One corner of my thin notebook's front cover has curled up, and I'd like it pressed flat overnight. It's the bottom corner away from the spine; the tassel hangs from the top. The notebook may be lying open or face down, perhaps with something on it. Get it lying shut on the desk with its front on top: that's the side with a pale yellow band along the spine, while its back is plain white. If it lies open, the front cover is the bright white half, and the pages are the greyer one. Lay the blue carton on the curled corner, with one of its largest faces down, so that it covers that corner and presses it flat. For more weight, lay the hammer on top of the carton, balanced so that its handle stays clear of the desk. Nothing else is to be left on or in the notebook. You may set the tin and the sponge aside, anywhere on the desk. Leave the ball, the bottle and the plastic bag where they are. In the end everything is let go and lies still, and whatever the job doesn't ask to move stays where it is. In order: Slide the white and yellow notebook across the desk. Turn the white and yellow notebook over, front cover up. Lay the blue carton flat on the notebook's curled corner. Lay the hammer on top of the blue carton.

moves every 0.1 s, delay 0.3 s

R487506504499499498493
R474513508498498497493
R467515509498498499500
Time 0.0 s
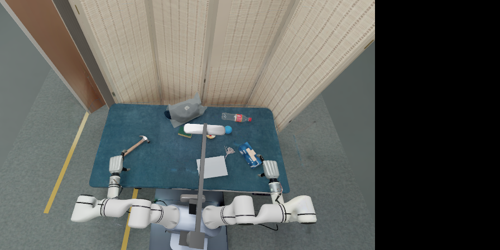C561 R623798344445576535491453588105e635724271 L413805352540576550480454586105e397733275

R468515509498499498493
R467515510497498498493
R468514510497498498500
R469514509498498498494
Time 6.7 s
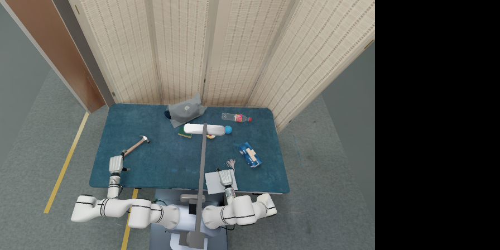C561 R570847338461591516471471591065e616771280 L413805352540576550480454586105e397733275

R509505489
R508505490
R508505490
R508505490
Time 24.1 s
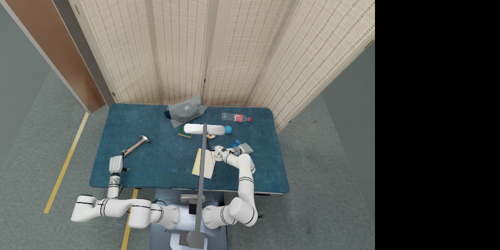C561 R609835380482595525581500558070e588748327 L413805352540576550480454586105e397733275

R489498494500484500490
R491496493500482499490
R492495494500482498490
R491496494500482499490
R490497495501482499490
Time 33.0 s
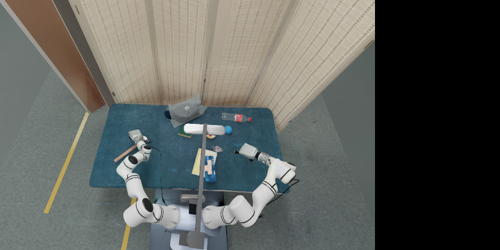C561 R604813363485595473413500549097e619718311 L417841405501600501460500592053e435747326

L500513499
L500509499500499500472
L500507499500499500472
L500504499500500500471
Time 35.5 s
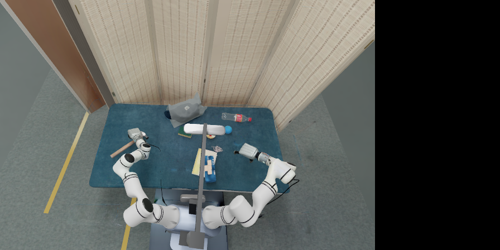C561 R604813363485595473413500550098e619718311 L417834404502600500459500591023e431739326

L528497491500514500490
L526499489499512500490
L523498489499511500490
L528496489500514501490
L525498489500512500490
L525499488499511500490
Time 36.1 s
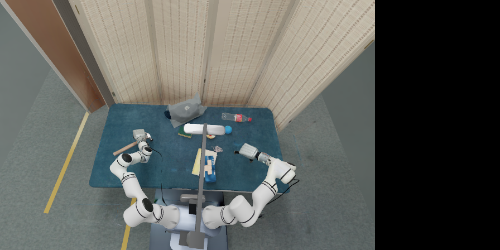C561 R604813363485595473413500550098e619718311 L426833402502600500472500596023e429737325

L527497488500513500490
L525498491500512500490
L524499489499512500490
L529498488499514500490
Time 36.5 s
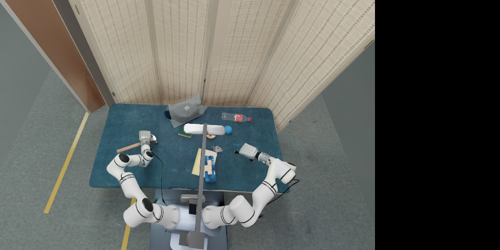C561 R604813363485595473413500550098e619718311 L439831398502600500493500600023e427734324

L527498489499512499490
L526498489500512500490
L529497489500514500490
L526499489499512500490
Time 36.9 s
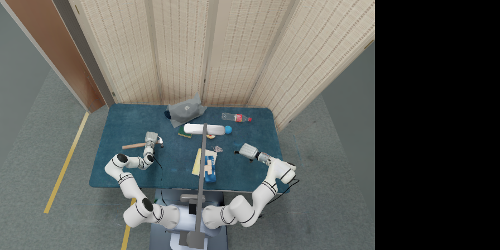C561 R604813363485595473413500550098e619718311 L450829394502600500512500599023e425732323

L525499490499512500490
L531497489500514500490
L528498490500512499490
L527498489499512500490
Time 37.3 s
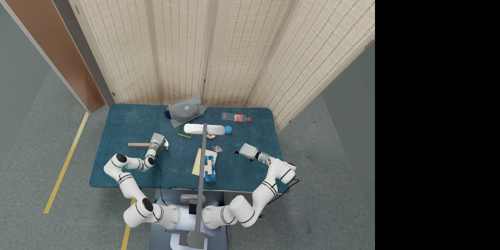C561 R604813363485595473413500550098e619718311 L461828390501600500529500596023e425731323

L531497489499514500490
L528497490500513499490
L528498490500512499490
L531498488499514500490
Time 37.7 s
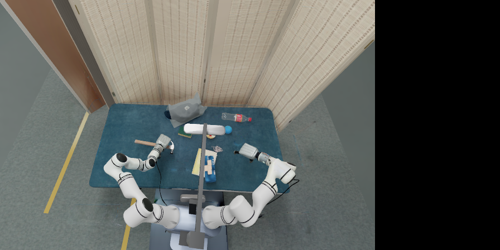C561 R604813363485595473413500550098e619718311 L472827386501600499547500588023e425730323

L529498488499512500490
L529499488499512499490
L532501487500515499490
L528501488499512499490
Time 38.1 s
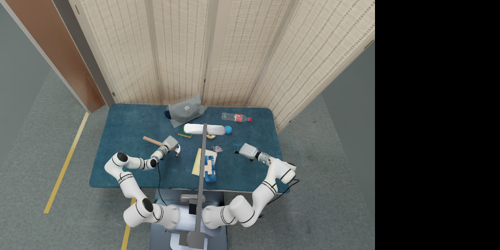C561 R604813363485595473413500550098e619718311 L484826382501600499563500578023e426729324

L527502488499511500490
L532501487500514500490
L530501487499513499490
L528501487499512499490
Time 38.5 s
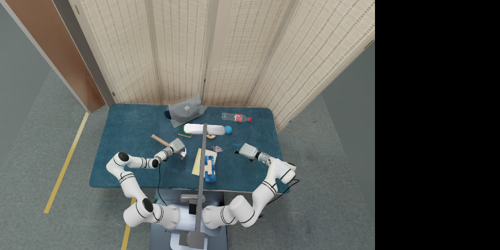C561 R604813363485595473413500550098e619718311 L494826378501600499575500566023e427730325

L531501487500514500490
L528501487499512500490
L528501487499512499490
L532501486499514499490
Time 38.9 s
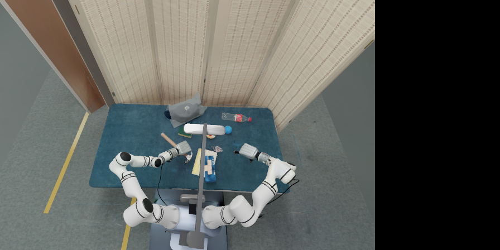C561 R604813363485595473413500550098e619718311 L506826373500600499587500550023e430733326

L528502487499511499490
L527503487499512499490
L532502485499514500490
L527502486497510499490e510530495
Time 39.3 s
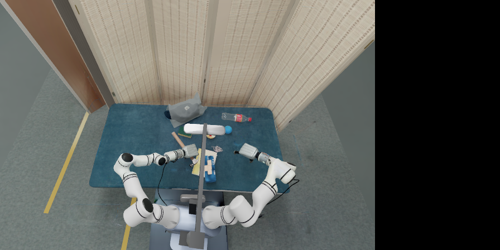C561 R604813363485595473413500550098e619718311 L517825368500600499594500534023e431737326

L529501485498512499490e515528496
L533501485498514499490
L530501484497511498490
L531501484497511498490
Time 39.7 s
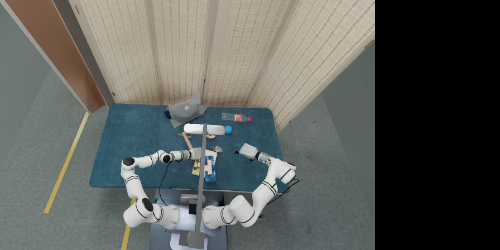C561 R604813363485595473413500550098e619718311 L527826364499600500599501517023e434749324

L534503483498513499490
L530501484498510499490
L527508485498507499490
L529515487499506499490
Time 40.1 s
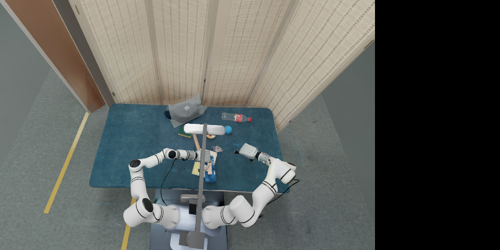C561 R604813363485595473413500550098e619718311 L539827360499600500600501496023e443758324

L522511486497504499490
L511510490497502499490
L503513497
L502513495
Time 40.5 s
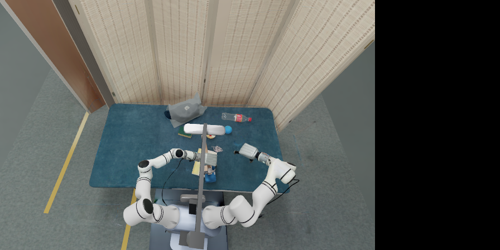C561 R604813363485595473413500550098e619718311 L549831355499600500599501486023e454762324

L503509494
L503506496
L503504496
L503501495499500499514e500497502
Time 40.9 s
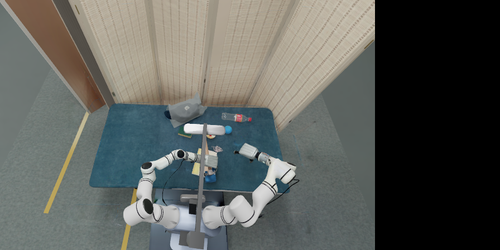C561 R604813363485595473413500550098e619718311 L550836355499600500599501485023e457764323

L503500495e499496503
L501500497
L501500497499501500493
L501500497499500500493
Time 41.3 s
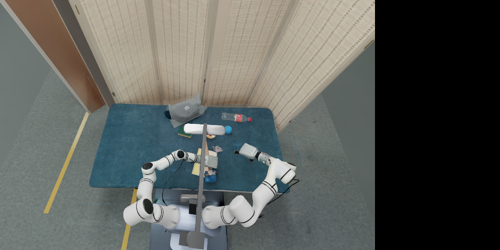C561 R604813363485595473413500550098e619718311 L551837354500600499599500486024e458765323

L501500497
L500501498
hold
hold
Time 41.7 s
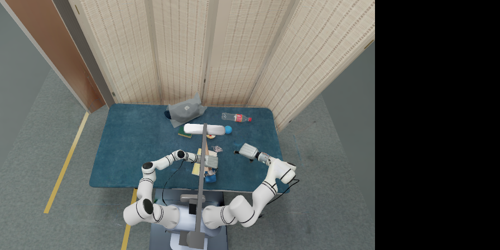C561 R604813363485595473413500550098e619718311 L551837354500600499599500486024e458764323

L500497500500500500520
L500494500500500500520
L496475501500500500510
L492458502
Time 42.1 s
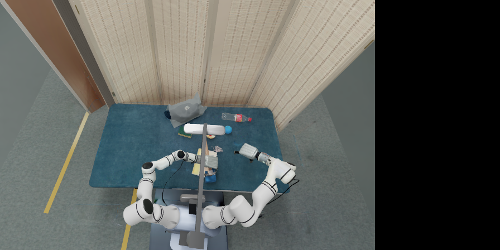C561 R604813363485595473413500550098e619718311 L551837354500600498599500485024e458764323

L479457509503499500505
L468464511503498501500
L462477511502494501513
L464484510502492500512
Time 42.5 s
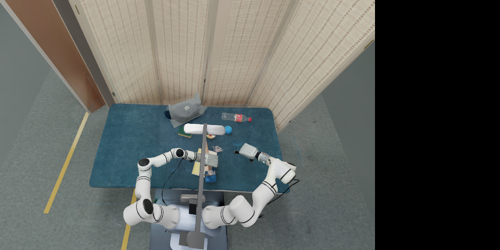C561 R604813363485595473413500550098e619718311 L549825353500600496599499487034e451757326

L465489508501492501507
L465490508501491501514
L464491509501490500513
L467492508501491500508
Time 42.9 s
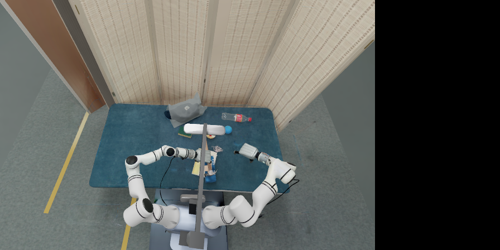C561 R604813363485595473413500550098e619718311 L535816356500600497600500495042e437748326

L478495505501494501500
L483495504501495501513
L483495504501495500513
L483496505501495500508
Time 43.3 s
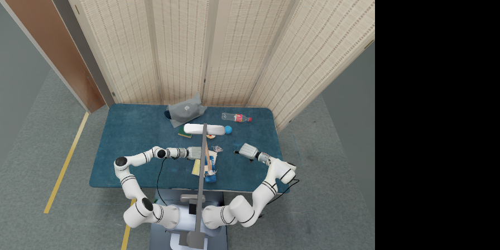C561 R604813363485595473413500550098e619718311 L523813360500600498600500508052e427742323

L486497503500496500500
L489497502
L491497502500498500500
L492498501500497500500
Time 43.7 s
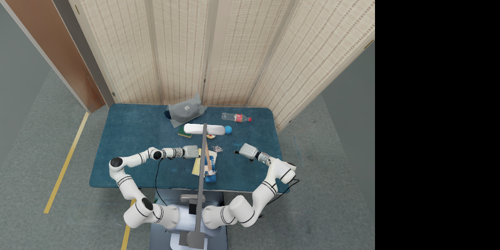C561 R604813363485595473413500550098e619718311 L517811361500600498599500514060e422738320

L493498502
L492498502500498500500
L493498502
L496498501
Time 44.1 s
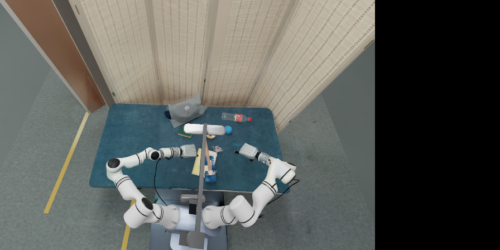C561 R604813363485595473413500550098e619718311 L513810362500600498598500518060e420737319

Le500495501
Le501494501
hold
hold
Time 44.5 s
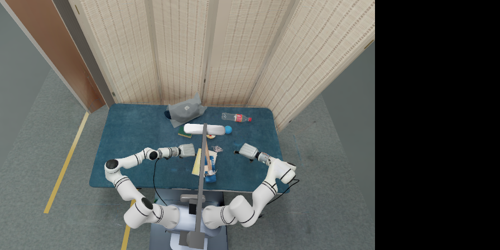C561 R604813363485595473413500550098e619718311 L511810362501600498598500519060e418736318

hold
hold
hold
hold
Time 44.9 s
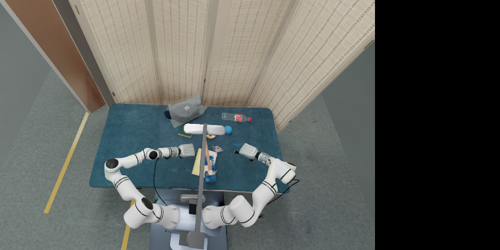C561 R604813363485595473413500550098e619718311 L511809362500600498598500519060e418735318

hold
hold
hold
hold
hold
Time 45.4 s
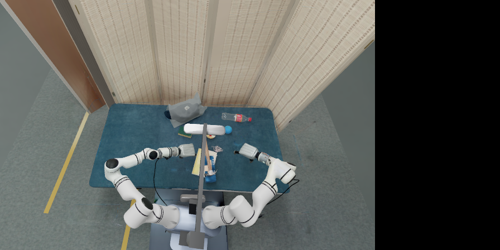C561 R604813363485595473413500550098e619718311 L511809362501600498598500519060e418735318

hold
hold
hold
hold
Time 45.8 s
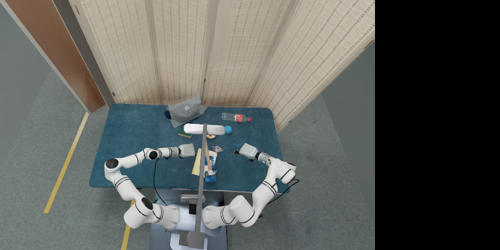C561 R604813363485595473413500550098e619718311 L511809362501600498598500519060e418735318

done
